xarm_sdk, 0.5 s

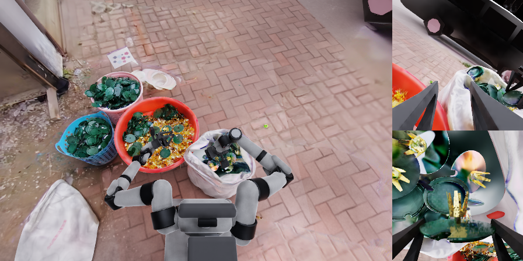R 363 -99 606, 8 3 -100, -38 92 0, 76. L 501 158 626, 49 -86 13, -77 -36 53, 37. Camera -86 42 1755, 47 -3 -88, -5 -100 1
right.set_servo_cartesian([363.2, -98.5, 605.8, -179.9, 5.0, -157.6])
right.set_gripper_position(719)
left.set_servo_cartesian([501.0, 157.8, 626.4, 76.3, -56.9, 41.4])
left.set_gripper_position(350)

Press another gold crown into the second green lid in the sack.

right.set_servo_cartesian([360.5, -97.9, 587.7, -180.1, 4.6, -156.9])
right.set_gripper_position(619)
left.set_servo_cartesian([501.1, 158.0, 626.6, 76.3, -56.9, 41.4])
left.set_gripper_position(359)
